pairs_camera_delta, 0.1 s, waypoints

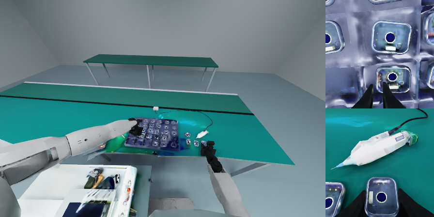R 356 305 778, 9 -36 93, 100 7 -7, 38. L -212 228 812, 4 58 81, 98 12 -13, 12. Base. Camera 777, 0 -72 -70

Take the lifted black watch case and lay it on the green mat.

R: rotation rx=+0.0 ry=-0.3 rz=+0.1 grip=-7 | L: position x=+1 y=+3 z=+5 rotation rx=-0.3 ry=+0.6 rz=+0.7 grip=+1 | base forward=+0 left=+0 turn_left=+0.0
